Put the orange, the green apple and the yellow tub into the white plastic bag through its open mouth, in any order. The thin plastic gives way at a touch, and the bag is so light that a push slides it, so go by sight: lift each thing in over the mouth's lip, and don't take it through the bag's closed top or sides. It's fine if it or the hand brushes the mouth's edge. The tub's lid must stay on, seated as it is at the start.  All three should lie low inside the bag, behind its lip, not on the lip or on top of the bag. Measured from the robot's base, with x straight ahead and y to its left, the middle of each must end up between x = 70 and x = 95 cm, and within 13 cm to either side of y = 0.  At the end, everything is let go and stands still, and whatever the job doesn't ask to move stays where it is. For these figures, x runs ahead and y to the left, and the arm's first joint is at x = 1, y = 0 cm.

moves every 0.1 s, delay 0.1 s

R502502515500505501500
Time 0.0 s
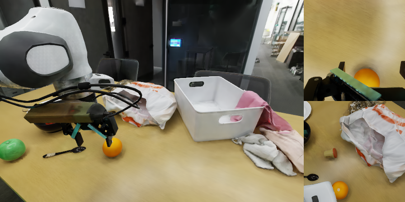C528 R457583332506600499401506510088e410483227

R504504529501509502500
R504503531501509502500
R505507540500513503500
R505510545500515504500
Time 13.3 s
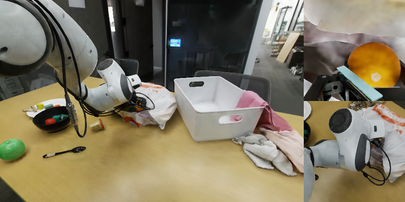C528 R479607434527581552412499547074e438503304

R501504505500500499514
R501504505500500499513
R500503504500500500514
R500501502500500500508
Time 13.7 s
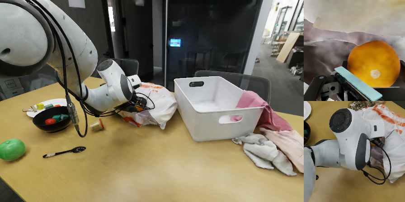C528 R479607435528581552411500547083e438504305

hold
hold
hold
hold
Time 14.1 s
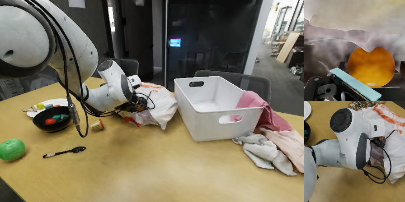C528 R479608436528581552411501546088e438504306

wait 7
R494489489
R489478480
R481462466
R474450453
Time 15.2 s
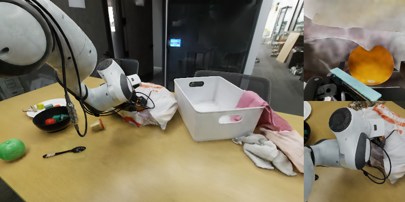C528 R479605435528581552412500547088e437502304

R468443444498499501500
R465441437495498501500
R473459447494498500500
R470465444491496500500
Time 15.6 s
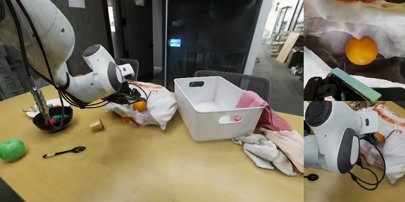C528 R471589425526580553412498547088e432492291

R465470442489494501500
R461478445488492501500
R458482449489492500500
R459487453489492500500
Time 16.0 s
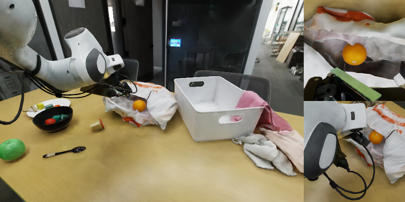C528 R461580413522585548410499543088e425484277

R471494463491494499500
R470498467491494500500
R467502469491493500500
R460503468491493501500
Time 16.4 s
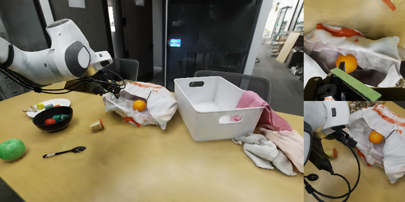C528 R450577405519588543408501539088e420481269

R468502473492494500500
R467501472492494500500
R466501471492493500500
R462501469491493500500
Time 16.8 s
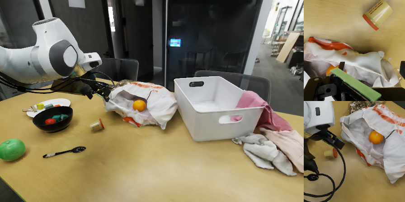C528 R439579399516591538406502534088e417480265

R470500474492494500500
R469500473492494500500
R467500472492494500500
R462501470491493500500
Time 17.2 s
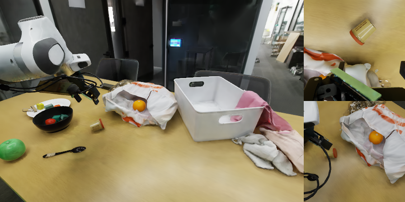C528 R429579393512594533405502530088e415480261

R470501475493494500500
R469500474493494500500
R468501472492494500500
R464501470491493501500
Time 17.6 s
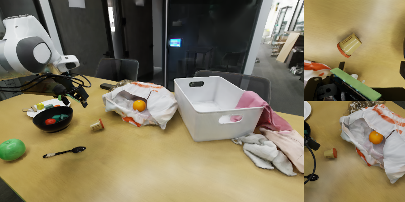C528 R418580388510596528403502525088e413480258

R471500475493494500500
R471500475493494500500
R469501473492494500500
R464501471491493501500
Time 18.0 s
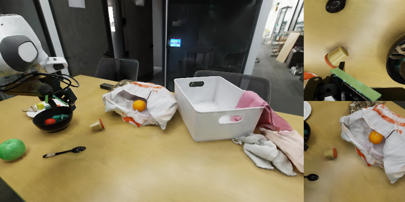C528 R408581382507597522402502521088e412480255

R472500476493494500500
R471499476493494500500
R470500474493494500500
R464500472492493501500
